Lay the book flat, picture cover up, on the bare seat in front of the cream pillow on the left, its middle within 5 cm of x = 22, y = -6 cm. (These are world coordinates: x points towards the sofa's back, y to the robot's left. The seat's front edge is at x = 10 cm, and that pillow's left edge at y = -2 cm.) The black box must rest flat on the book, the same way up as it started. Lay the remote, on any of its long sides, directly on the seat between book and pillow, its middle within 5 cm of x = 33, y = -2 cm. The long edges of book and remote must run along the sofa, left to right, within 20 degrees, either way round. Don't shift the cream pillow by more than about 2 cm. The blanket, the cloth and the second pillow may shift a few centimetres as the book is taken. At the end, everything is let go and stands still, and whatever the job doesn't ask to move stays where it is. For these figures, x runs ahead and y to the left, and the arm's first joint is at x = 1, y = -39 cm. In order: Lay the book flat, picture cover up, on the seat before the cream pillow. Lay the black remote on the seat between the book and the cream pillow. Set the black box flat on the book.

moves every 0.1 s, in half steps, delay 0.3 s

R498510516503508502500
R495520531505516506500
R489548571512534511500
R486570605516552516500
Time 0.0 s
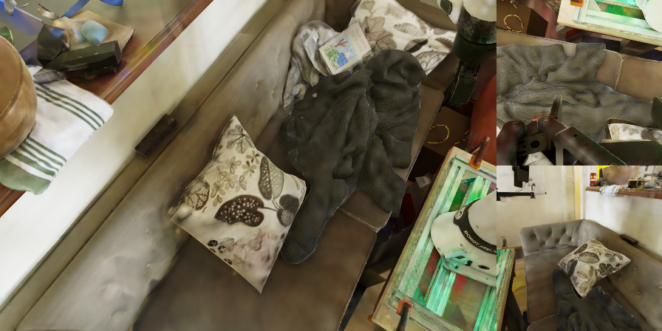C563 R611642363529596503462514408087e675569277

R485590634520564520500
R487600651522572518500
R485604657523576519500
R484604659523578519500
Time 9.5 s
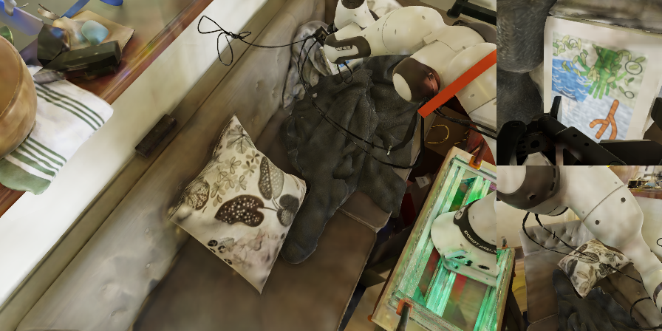C563 R595751506517592535441481578087e608639380

R538486414481506486500
R539488412481506486500
R542490412479506488500
R543494410479504488500
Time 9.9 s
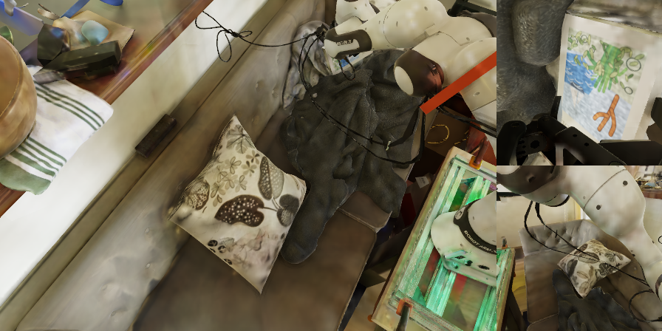C563 R597747502521593531442487580087e606633379

R545496410482504487500
R548498409484504488500
R550502410485504489500
R547506418487502491500
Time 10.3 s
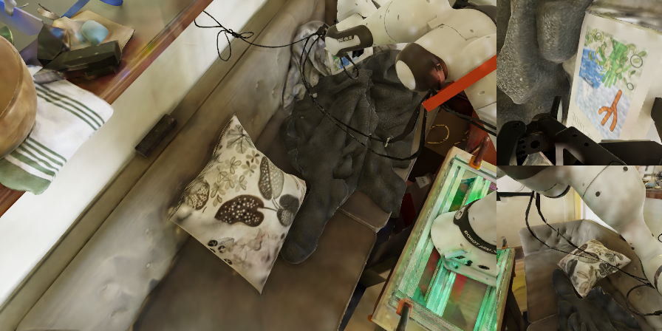C563 R599745497523594526443492582087e605627378

R549510422490502490500
R549512425491500491500
R550514427493500493500
R549516432493500493500
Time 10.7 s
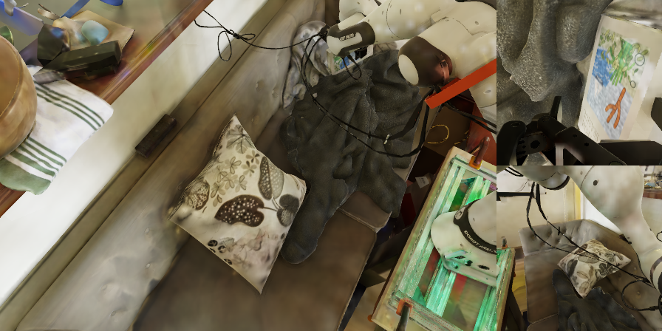C563 R601743492524594523443495582087e604622377

R548516433494502491500
R550518435494502491500
R551518436494500491500
R548518441494500491500
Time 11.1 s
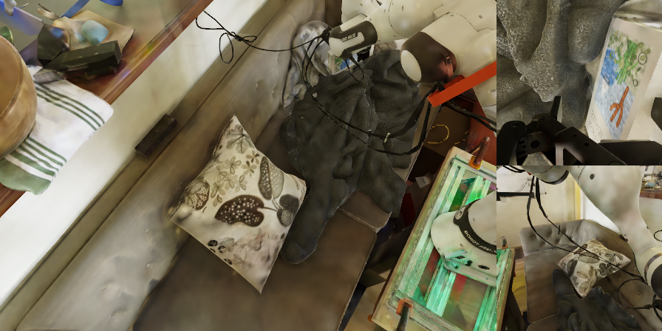C563 R602743489524594522443495582087e603619376

R546518447496500492500
R544518453496502492500
R542516456496500492500
R540516458496500492500
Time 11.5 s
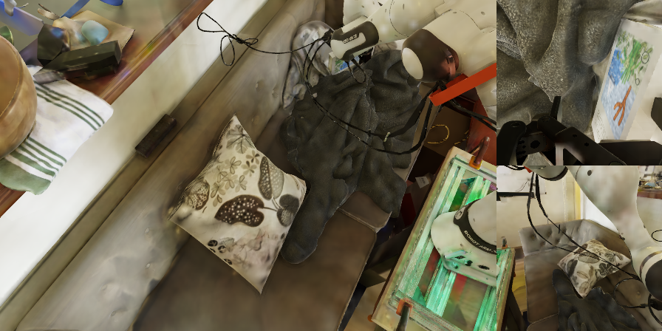C563 R603743487525594522443496582087e603617375

R539516459496500492500
R538516461496500492500
R537516462496500492500
R537516462497500493500
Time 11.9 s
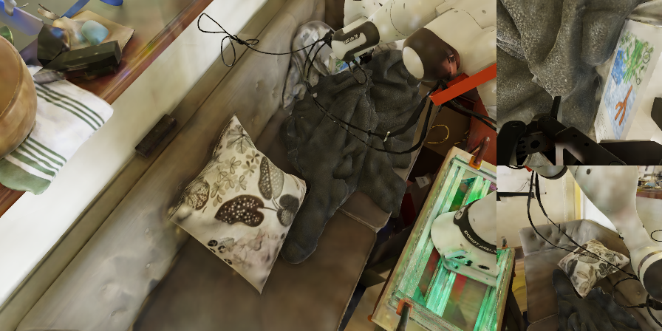C563 R604743486525594521443496582087e603616375

R536512464497500493500
R532508466497500493500
R527502470498500496500
R520494472
R515488476500500497500
R508482479500500500500
R504476481
R502472484
R497472490502502501500
R491474496500506500500
R481476509500512500500
R474480523500520500500
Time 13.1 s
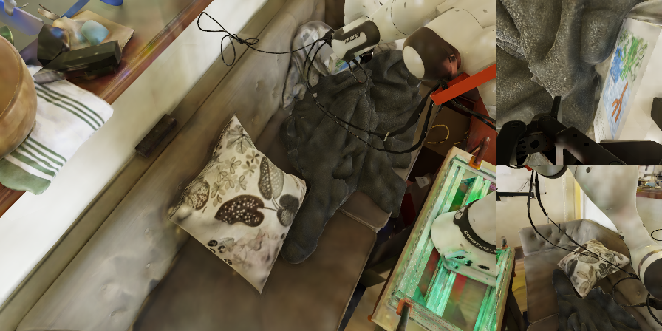C563 R603742487524594522443495582087e603616375

R467488533502524501500
R466498540503526502500
R480520535503522500500
R493536530503516500500
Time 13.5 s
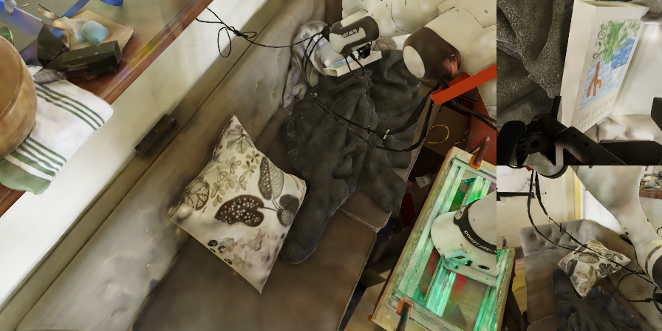C563 R600738489525595520448496585087e603617375

R505548524503512500500
R512554518503510500500
R511546513503508500500
R507536510503508500500
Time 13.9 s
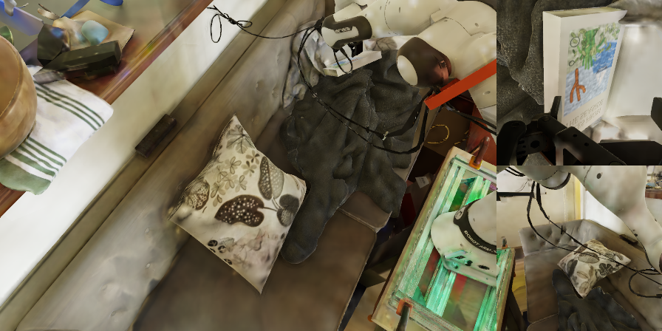C563 R597741493526595519453495588087e603625377

R503518507503506500500
R499506504503506500500
R500498503502508501500
R502496501502508501500
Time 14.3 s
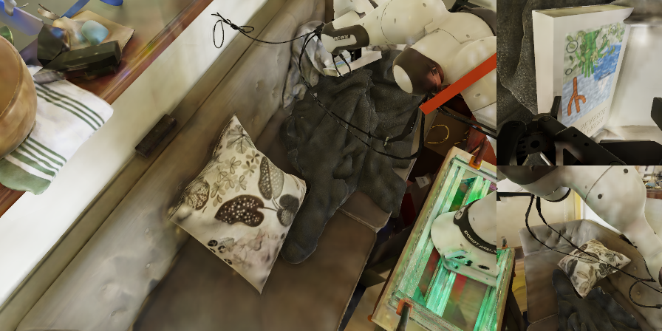C563 R599748495526595519453496588087e605631378

R503496500502508501500
R501498498502508501500
hold
hold
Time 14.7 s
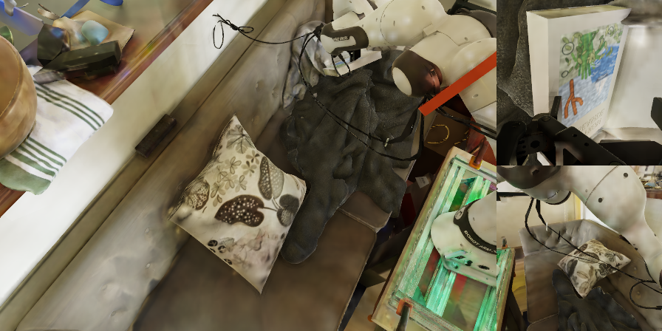C563 R598748495526595519454495589087e605633379

hold
hold
hold
hold
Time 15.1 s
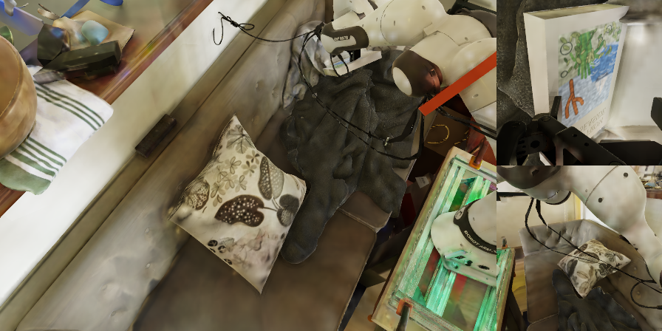C563 R599748495526595519456494590087e605633379

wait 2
R505494494506498502500
R507490487510496507500
R511482478521494515500
R515474462531494522500
R517468446535492527500
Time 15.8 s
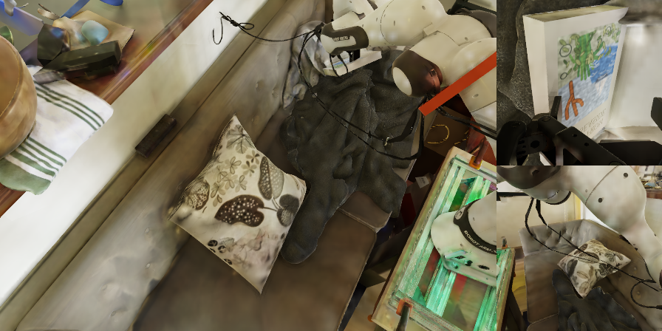C563 R598748496525595521456492590087e605631378

R519466430533492529500
R518470420532492531500
R522478412532492531500
R524486412532492528500
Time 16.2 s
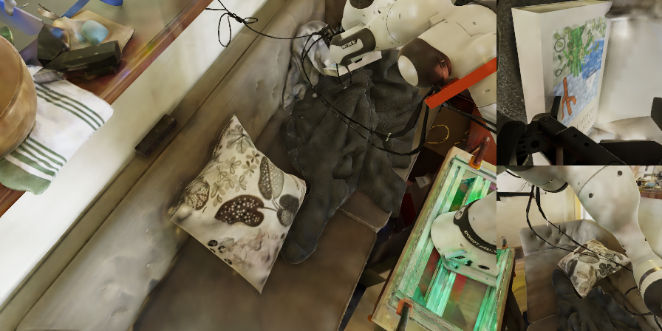C563 R599746496513591539456470585087e606623378

R526492415533492526500
R524502433526492519500
R518502458521494512500
R509506484514494505500
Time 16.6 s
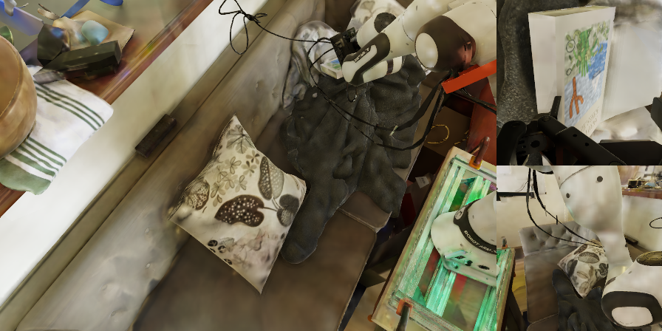C563 R600745489497583555461448576087e612616379

R502512504509494501500
R498520513507494497500
R496526522507494497500
R500528524508494496500
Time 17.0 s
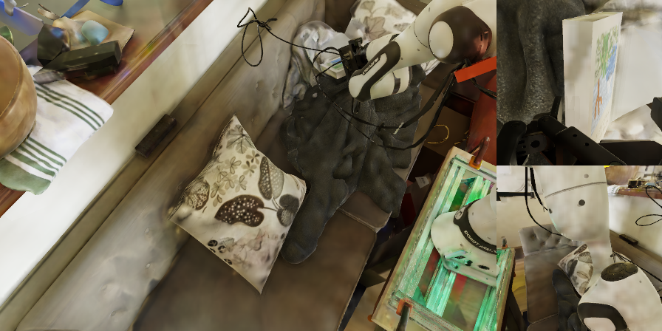C563 R601747484491579560465441573087e617617381

R502526521505494496500
R506520516505496496500
R506512512505496496500
R509506509504496495500
